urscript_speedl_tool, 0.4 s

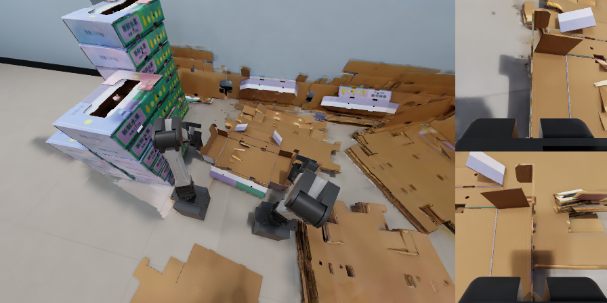R 375 790 357, 24 73 64, 92 4 -40, 1. L -181 808 600, 43 71 56, 89 -22 -40, 1. Camera 959, 0 83 56, 100 0 0

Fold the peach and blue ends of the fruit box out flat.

speedl(in_tool([0.111, 0.003, -0.122, 0.08, 0.02, 0.06]), a=5) # right
rq_move(255) # right
speedl(in_tool([0.119, 0.031, -0.113, -0.08, 0.01, -0.05]), a=5) # left
rq_move(255) # left
